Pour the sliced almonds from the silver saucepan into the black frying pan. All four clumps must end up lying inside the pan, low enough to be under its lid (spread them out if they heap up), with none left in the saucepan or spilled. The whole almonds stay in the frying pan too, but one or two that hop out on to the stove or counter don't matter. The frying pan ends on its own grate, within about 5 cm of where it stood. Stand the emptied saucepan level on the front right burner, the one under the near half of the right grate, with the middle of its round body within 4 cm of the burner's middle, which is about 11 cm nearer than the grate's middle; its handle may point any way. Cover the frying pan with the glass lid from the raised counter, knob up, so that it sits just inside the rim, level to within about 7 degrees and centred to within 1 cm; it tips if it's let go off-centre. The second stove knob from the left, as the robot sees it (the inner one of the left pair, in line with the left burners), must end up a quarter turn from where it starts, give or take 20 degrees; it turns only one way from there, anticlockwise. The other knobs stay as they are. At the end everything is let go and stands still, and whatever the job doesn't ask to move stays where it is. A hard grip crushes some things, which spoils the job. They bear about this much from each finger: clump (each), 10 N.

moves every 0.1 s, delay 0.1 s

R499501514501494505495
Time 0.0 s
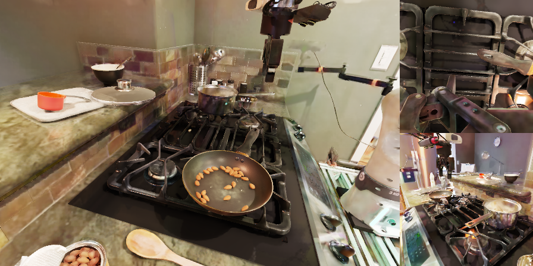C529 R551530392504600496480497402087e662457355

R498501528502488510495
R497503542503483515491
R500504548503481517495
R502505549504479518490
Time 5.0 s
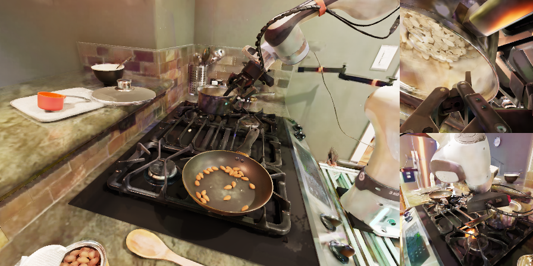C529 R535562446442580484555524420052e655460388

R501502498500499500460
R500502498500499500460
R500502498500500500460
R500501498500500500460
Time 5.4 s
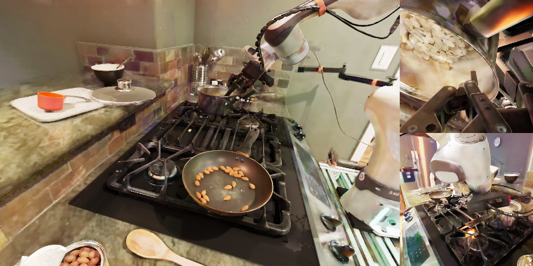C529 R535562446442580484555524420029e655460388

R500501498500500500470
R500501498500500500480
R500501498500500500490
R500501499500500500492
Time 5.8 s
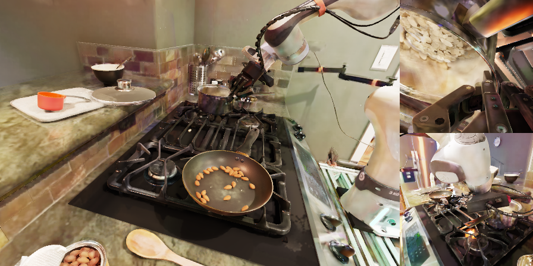C529 R535563446442580484555524420007e655460388

R500501499500500500493
R500501499500500500493
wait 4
R500495499
R500489499
R501476497
R501463496
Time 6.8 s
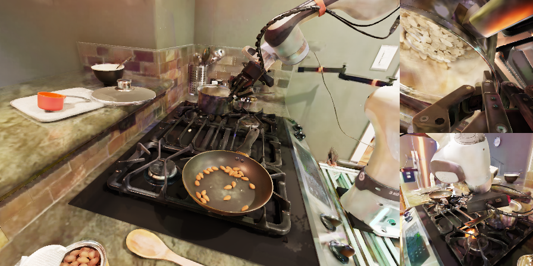C529 R535562445442580484555524420007e655460387

R502445493
R503430489
R503439493
R504452498
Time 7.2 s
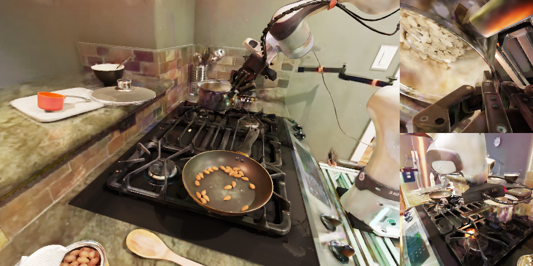C529 R535552441443581485555524420007e659460383

R504466503
R505475505
R503478504
R503479504
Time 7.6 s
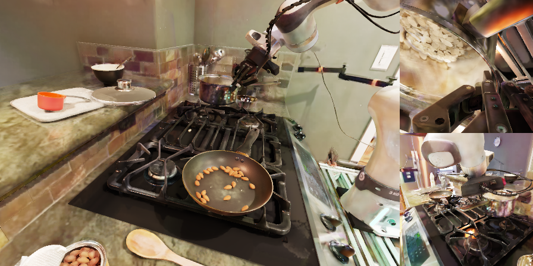C529 R535549440442580484555524420007e662460382

R502480504
R501484503
R500491502
R500498500
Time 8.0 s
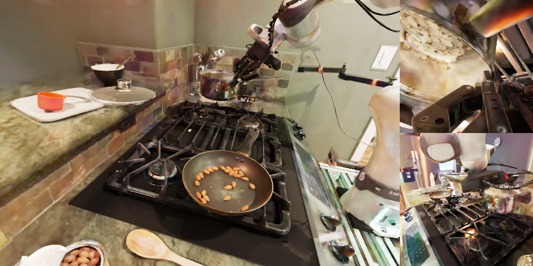C529 R536543442441579484555525420007e664460381

R499502499
R499504499
R499503500
R499503500
R499503500
R499503500
R499503500
R499502500
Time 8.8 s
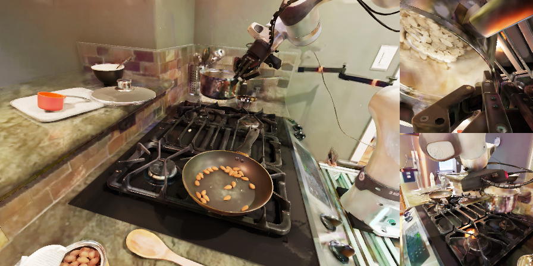C529 R536544441442580484555524420007e665461381

hold
hold
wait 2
R498492489498501499493
R496484479496502498493
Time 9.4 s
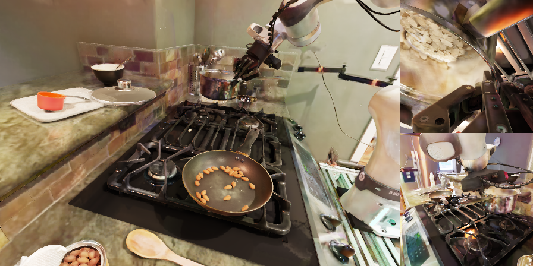C529 R536544441442580484555523420007e664460381

R496478467494503496493
R498475460492504494493
R501475461491504494493
R503476461491504494493
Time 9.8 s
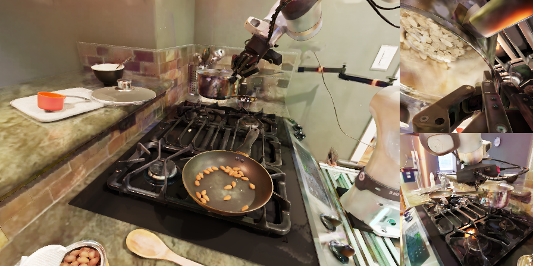C529 R532538430446582480553515417007e665460378

R504478461491504493493
R503478459490505493493
R504483470492504494493
R503484469492504494493
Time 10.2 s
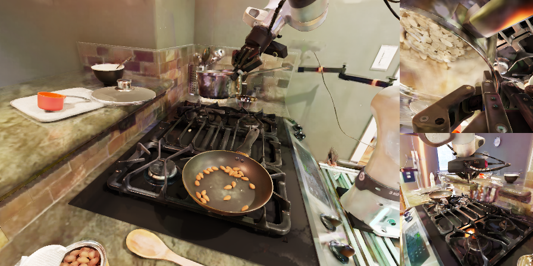C529 R531533417450583475550504414007e667460375

R503485467492504494493
R502484461491505493493
R502486469492504494493
R502486467491504494493
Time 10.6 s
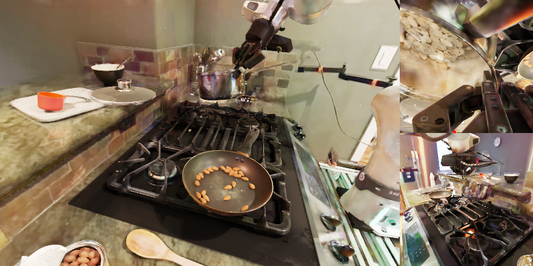C529 R530529406454584471547495412007e667459374

R501486464490504494493
R500485458489505493493
R500487465490504495493
R499487463490504494493
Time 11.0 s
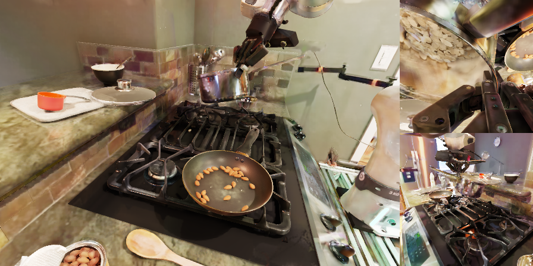C529 R529527395458585467542486410007e668459372

R498487461489505494493
R497486455487505493493
R498488463489504495493
R497488462489504494493
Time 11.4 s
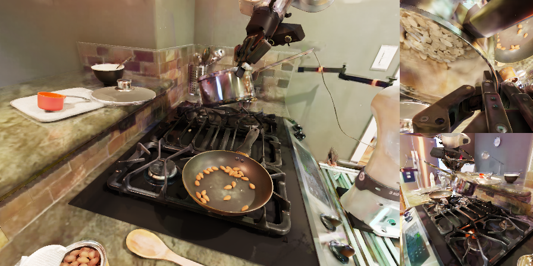C529 R528524384462584462537477410007e667459371

R497489460488505493493
R496488454486505492493
R497490462488504493493
R496491461488504493493
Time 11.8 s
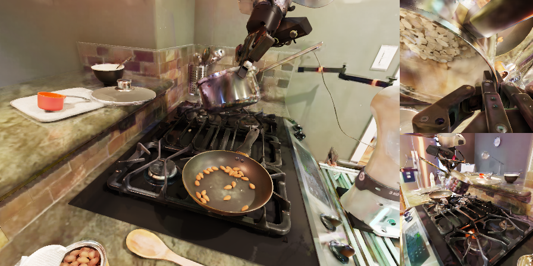C529 R527522372465583456532467411007e666459371

R495492460488505492493
R494492454486505491493
R494494463489504492493
R494495462488504491493
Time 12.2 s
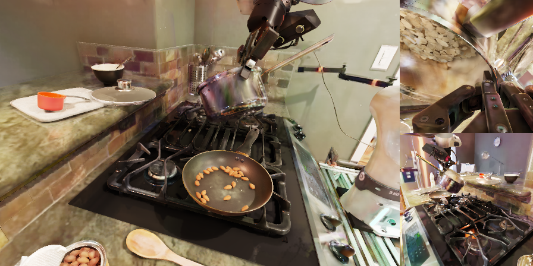C529 R526520360467581451526457413007e665458370

R493495460487505490493
R493495455485506489493
R493495463488505491493
R493496462487505490493
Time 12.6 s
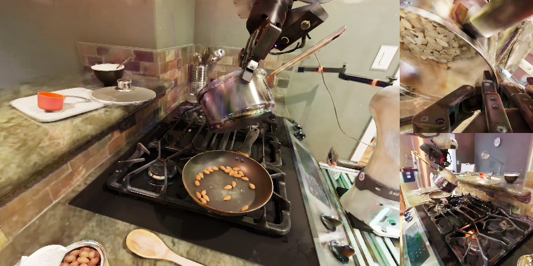C529 R524520348471578444518447417007e663457370

R493496460486506490493
R492496455484507489493
R493497465487505491493
R492499464487506490493
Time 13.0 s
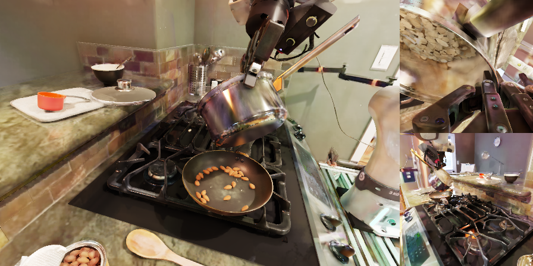C529 R523520337474574437510438422007e660457369

R490499462485508489493
R489499460484508489493
R488501456483509487493
R487504454482510486493
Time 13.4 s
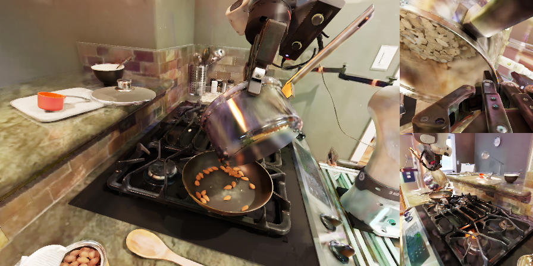C529 R522520325478568430500428430007e656456369

R488504463484509488493
R488507464483510487493
R489508463481512485493
R489508481479510486493
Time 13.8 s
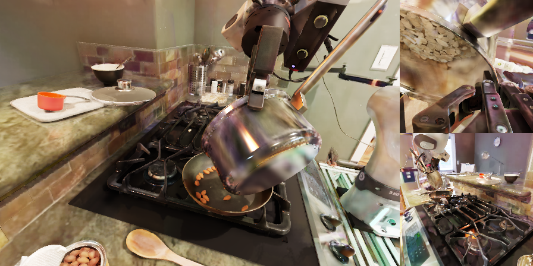C529 R520522313480559422486420442007e650455368

R489509499478507488493
R488504517478505489493
R489498526476503491493
R489492528476502492493
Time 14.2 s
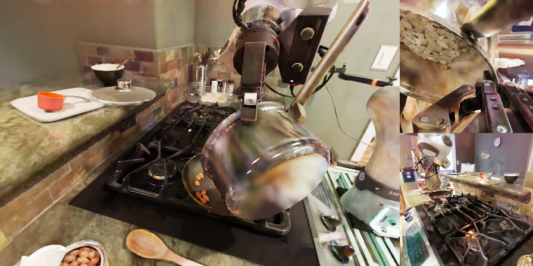C529 R518526314481548414474413458007e644455367

R487489528476501493493
R486489527476501493493
R485491527476501493493
R487492520481501495493
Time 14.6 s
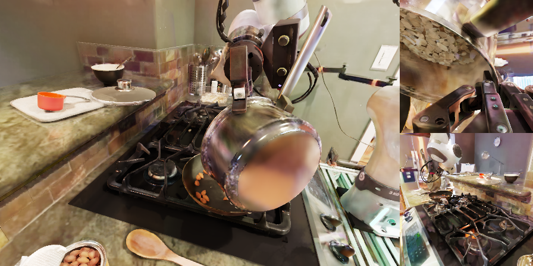C529 R516525322483532407468409475007e637455368

R487493519482501495493
R488492517483500496493
R489491517482500496493
R490491515485501497493
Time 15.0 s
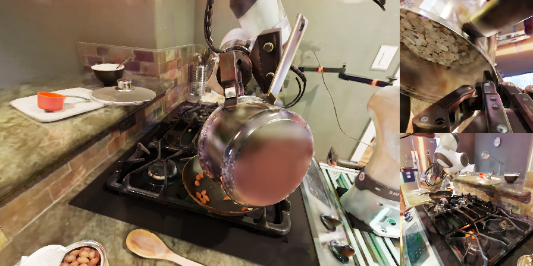C529 R514526326485521403465408485007e629456367

R491492515487502497493
R492491514487502497493
R493490514486501497493
R493490515486501497493
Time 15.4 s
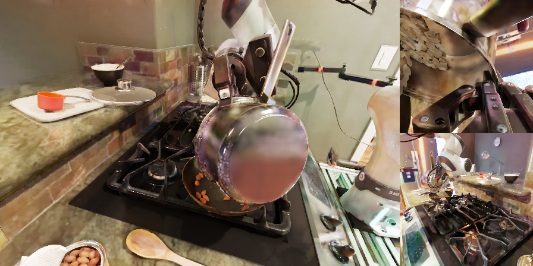C529 R513526328485515402462408491007e623457366

R493492516486502497493
R493492515488502498493
R494491513489502499493
R495490510491502499493
